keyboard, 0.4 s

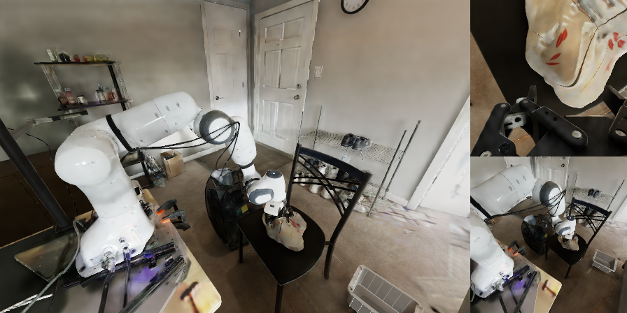R 211 763 655, 16 99 5, 97 -17 20, 88. Camera 608, -2 46 89, 100 4 0

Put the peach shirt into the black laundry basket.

> d5 f28 w1
